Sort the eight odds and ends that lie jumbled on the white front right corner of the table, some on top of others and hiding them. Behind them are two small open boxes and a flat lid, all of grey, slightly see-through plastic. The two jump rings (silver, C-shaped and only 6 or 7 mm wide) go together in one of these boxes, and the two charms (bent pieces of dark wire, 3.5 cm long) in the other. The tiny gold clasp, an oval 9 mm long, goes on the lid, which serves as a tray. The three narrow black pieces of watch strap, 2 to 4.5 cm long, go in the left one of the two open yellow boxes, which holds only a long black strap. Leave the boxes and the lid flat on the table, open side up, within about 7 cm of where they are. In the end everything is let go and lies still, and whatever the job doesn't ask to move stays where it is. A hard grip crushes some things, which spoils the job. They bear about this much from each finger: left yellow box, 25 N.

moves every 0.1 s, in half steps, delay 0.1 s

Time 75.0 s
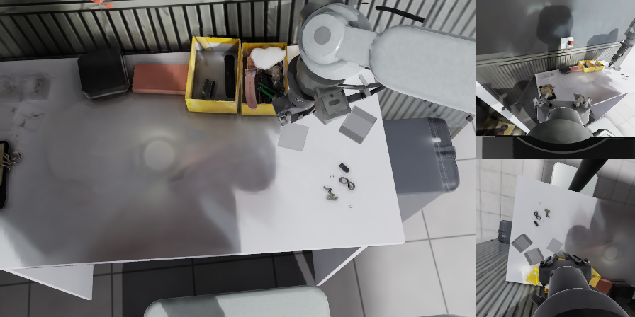C569 R525714351490599510407494464019e604604297 L388681289525558577595498470090e400650151

R527506486499490496500
R525510486499490496500
R527508486499490496500e469436491
R529506487499490494500e467438490
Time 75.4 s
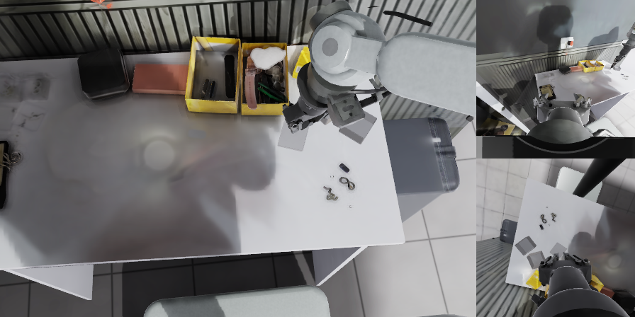C569 R530716348491599508409495458019e603599295 L388681289525558577595498470090e400650151

R532506491499490494500
R528508489499490496500
R524506490499492496500e479466492
R522506488499492496500e477468494
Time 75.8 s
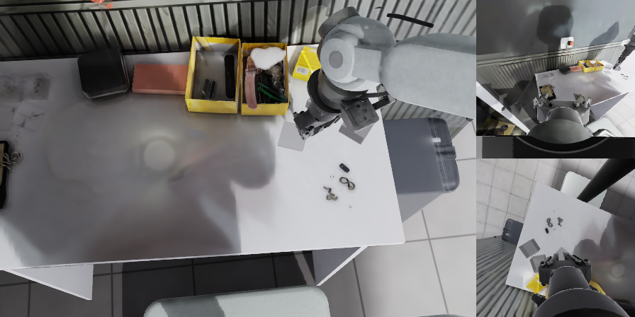C569 R535718346492600506412496452019e599590293 L388681289525558577595498470090e400650151

R526506490499490494500
R527508486499490496500
R525508484499490496500
R525508484496492497500e483476493
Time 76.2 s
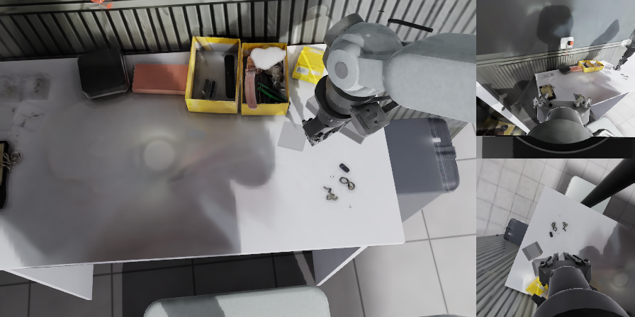C569 R539720343495600505416498446019e597587292 L388681289525558577595498470090e400650151

R525508486496492497500e479474494
R528506491499492494500
R522506490501492496500
R518506489498492498500e478478496
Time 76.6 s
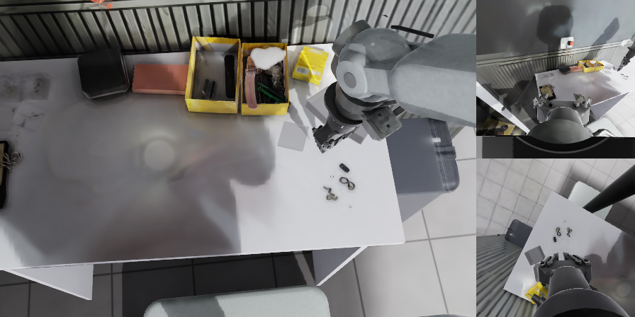C569 R544721341497600503419499441019e594583291 L388681289525558577595498470090e400650151

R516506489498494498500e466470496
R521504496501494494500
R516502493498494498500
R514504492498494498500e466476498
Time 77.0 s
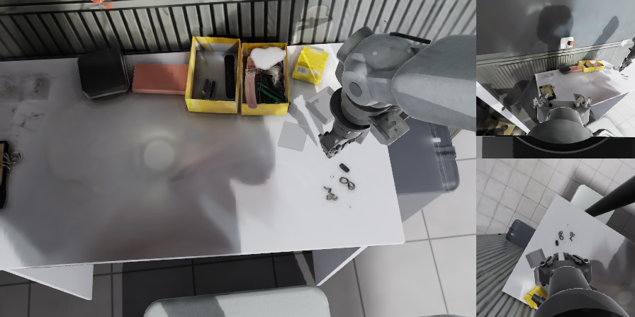C569 R547723339498600502422499438019e591580291 L388681289525558577595498470090e400650151

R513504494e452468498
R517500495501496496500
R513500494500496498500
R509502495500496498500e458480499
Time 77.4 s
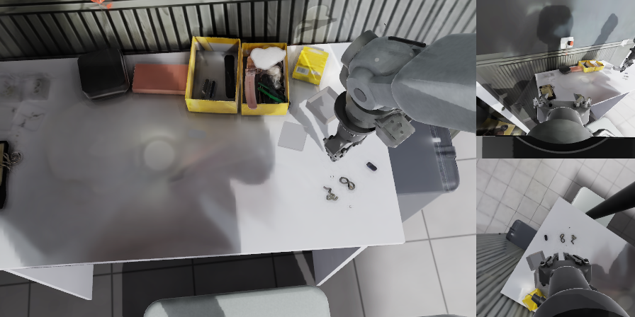C569 R549723338498600501424499436019e585577291 L388681289525558577595498470090e400650151

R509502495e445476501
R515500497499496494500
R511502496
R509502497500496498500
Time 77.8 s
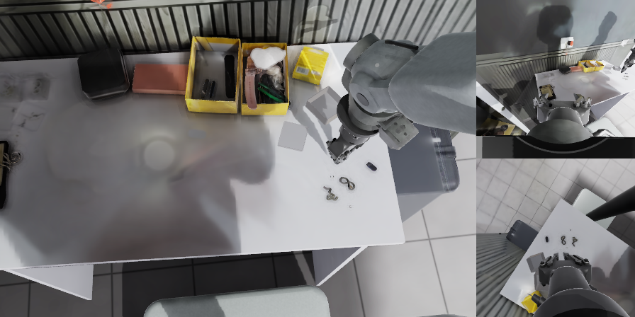C569 R550724337499600501425500434019e579574291 L388681289525558577595498470090e400650151

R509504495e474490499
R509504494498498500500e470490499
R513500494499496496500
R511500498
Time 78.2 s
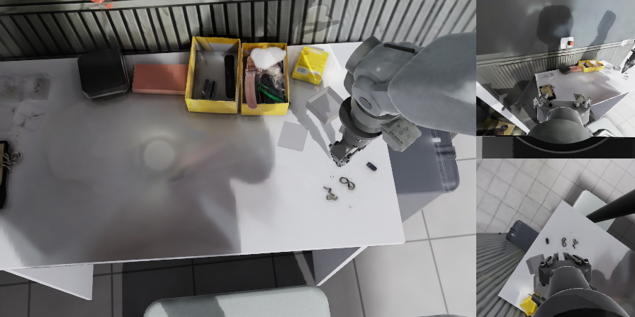C569 R552725336499600500426499433019e576573291 L388681289525558577595498470090e400650151

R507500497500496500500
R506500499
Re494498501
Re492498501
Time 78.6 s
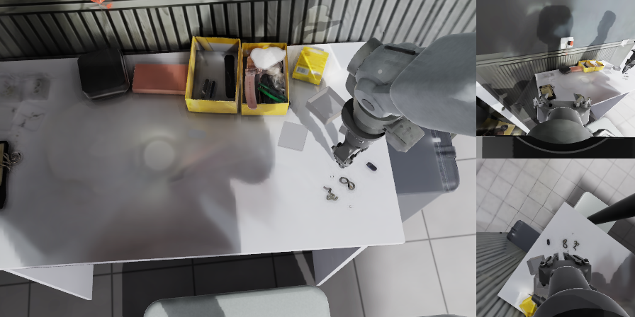C569 R553725335499600500427499431019e576573291 L388681289525558577595498470090e400650151

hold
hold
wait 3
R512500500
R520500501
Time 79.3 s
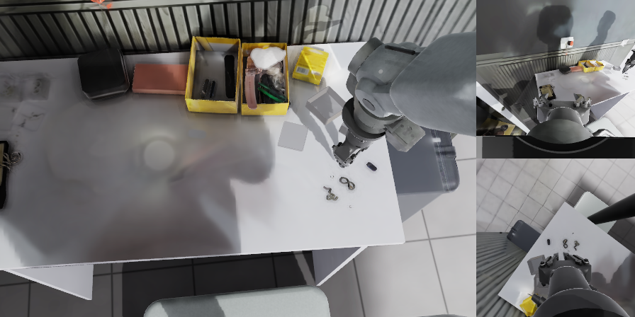C569 R553725335500600500428500431019e575572290 L388681289525558577595498470090e400650151

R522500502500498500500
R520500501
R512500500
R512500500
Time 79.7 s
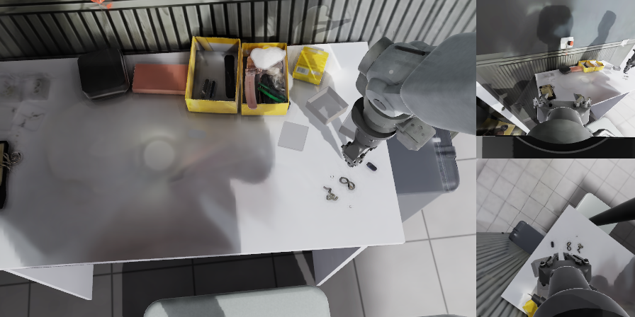C569 R557725336500600500428500430019e577572290 L388681289525558577595498470090e400650151

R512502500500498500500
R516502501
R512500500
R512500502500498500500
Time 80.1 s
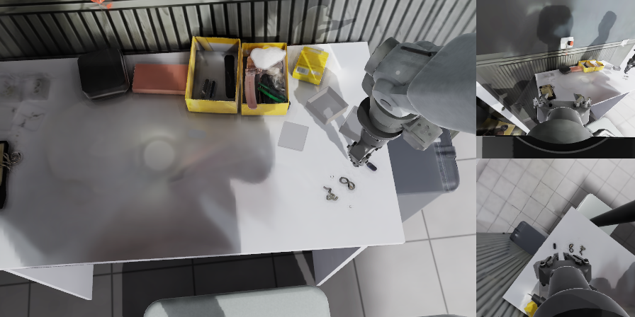C569 R560725336500600500429500430019e578572290 L388681289525558577595498470090e400650151

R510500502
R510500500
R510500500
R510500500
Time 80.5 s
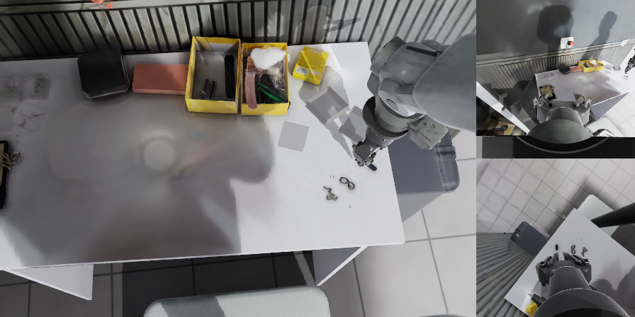C569 R562725336501600500430501429019e579572289 L388681289525558577595498470090e400650151

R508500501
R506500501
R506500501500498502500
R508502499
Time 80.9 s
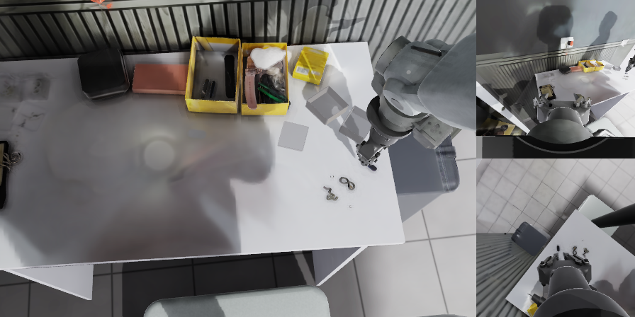C569 R563725336500600500430500429019e580572289 L388681289525558577595498470090e400650151

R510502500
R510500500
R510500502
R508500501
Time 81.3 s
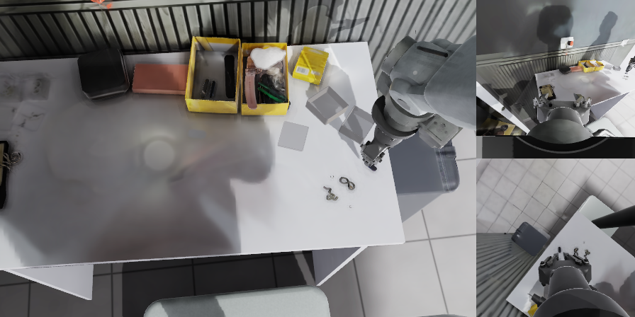C569 R565725336500600500430500428019e581573289 L388681289525558577595498470090e400650151

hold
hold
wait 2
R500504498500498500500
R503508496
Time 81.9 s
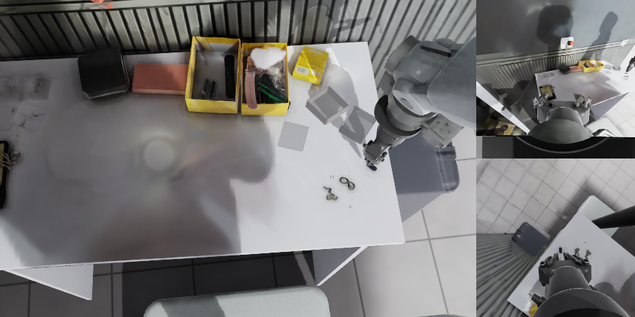C569 R566725337500600500430500428019e582573289 L388681289525558577595498470090e400650151

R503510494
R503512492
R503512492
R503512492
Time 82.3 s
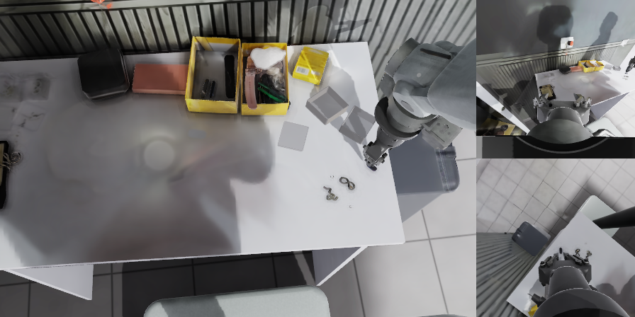C569 R566726336500600500431500428019e582573289 L388681289525558577595498470090e400650151

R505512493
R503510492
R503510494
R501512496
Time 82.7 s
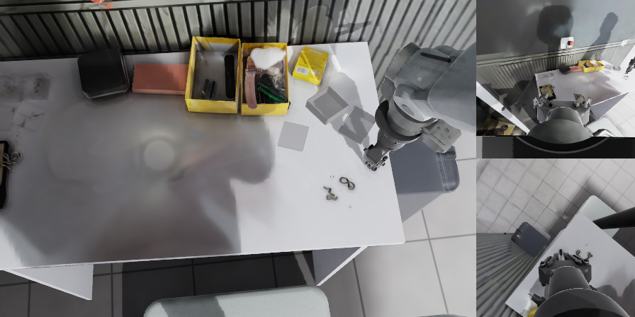C569 R567728336500600500431500428019e583574290 L388681289525558577595498470090e400650151

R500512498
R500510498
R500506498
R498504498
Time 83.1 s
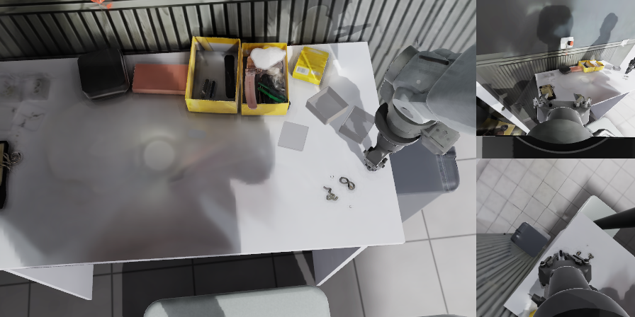C569 R567729335500600500431500428019e583575290 L388681289525558577595498470090e400650151

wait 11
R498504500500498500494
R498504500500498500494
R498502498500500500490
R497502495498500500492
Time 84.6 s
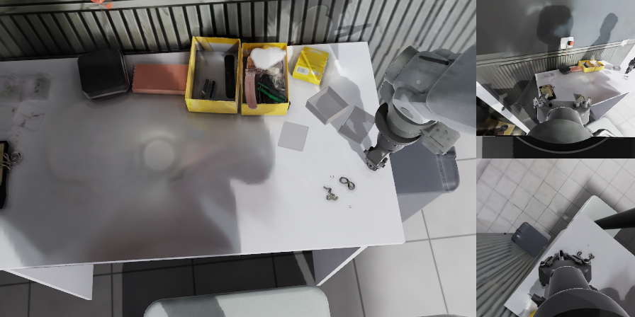C569 R567729336500600501431501427013e583575290 L388681289525558577595498470090e400650151

R499502496498500500493
R500500498500500500495
R500500498500500500495
R498500498500500500495
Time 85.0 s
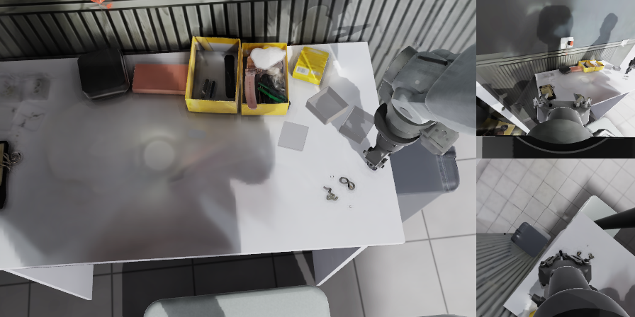C569 R567730335500600500431501428009e582575291 L388681289525558577595498470090e400650151

R498500498500500500504
hold
R500494498
R500486498
R502476502
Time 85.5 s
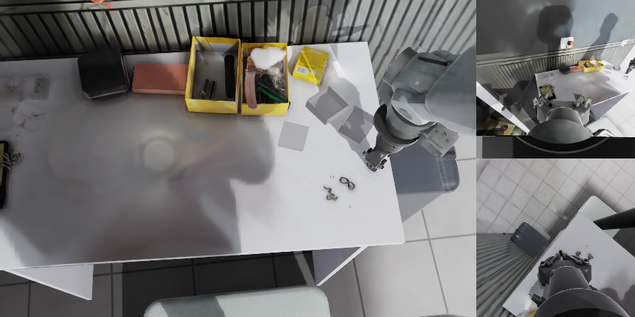C569 R567729335500600500431500427009e582575290 L388681289525558577595498470090e400650151

R503470507
R503480507
R505490507
R505496505
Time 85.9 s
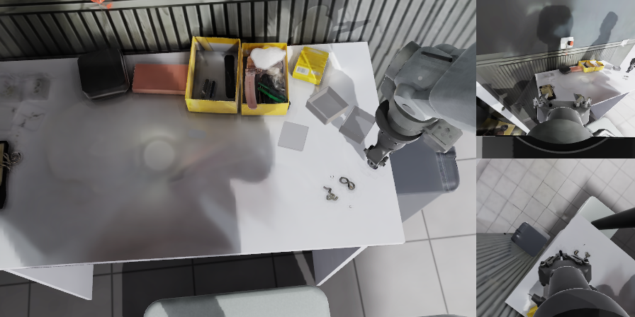C569 R566726335500600500431500427009e583573288 L388681289525558577595498470090e400650151

R505496505
R503496505
R503496505
R503496505
R504498503
R502498502
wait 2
R493492507
R484484511
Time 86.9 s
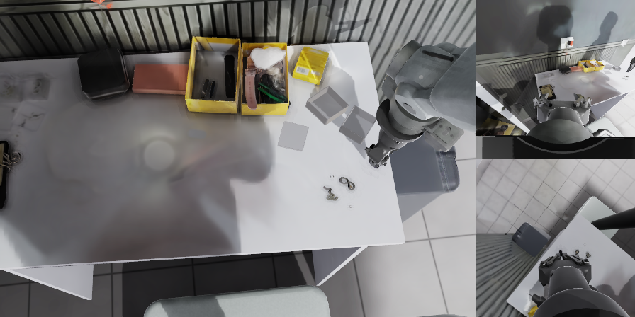C569 R567725335501600500431501428009e582572288 L388681289525558577595498470090e400650151

R475480514502500502500
R475480514
R478482512502500502500
R482486511
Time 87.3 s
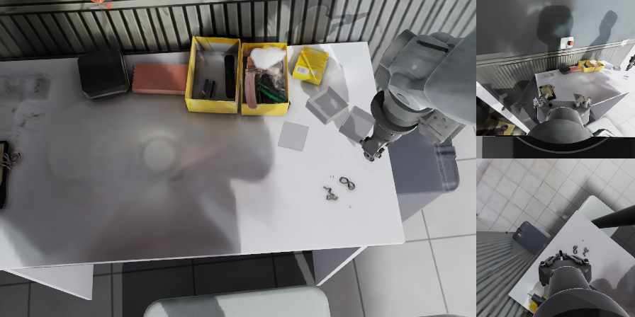C569 R563722338500600501431501428009e581571287 L388681289525558577595498470090e400650151

R480488509502500502500
R476486512
R475484514504500503500
R473484516
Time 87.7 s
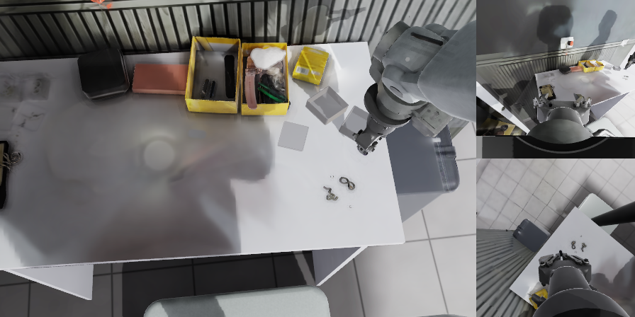C569 R560719340499600502431501428009e579570287 L388681289525558577595498470090e400650151

R475486514
R473488516504498501500
R471490513
R471490513502500502500
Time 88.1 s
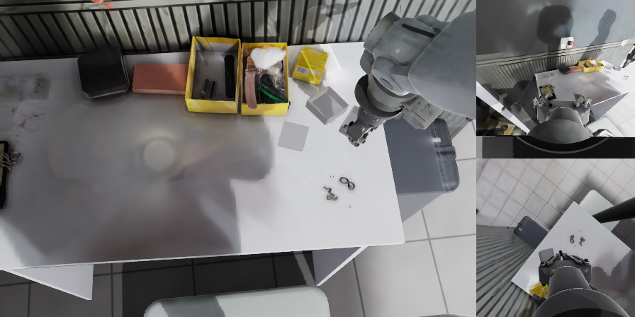C569 R555716343499600504431502428009e577569287 L388681289525558577595498470090e400650151

R473492516
R473494514502500502500
R472494511
R476494512502500502500e479496502
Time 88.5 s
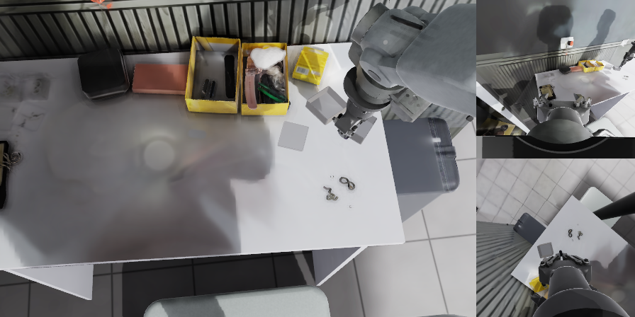C569 R550714346498600506431502428009e575569287 L388681289525558577595498470090e400650151

R473494514
R476494512502500500500
R473494514
R474494512502500500500
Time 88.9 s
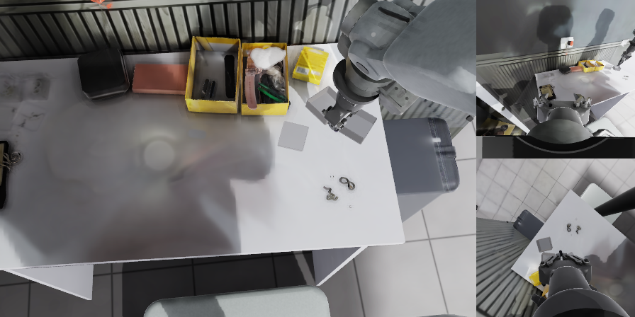C569 R546712349497600508430503428009e571568287 L388681289525558577595498470090e400650151

R471494513504500503500
R474494512
R473494514
R474494512502498500500
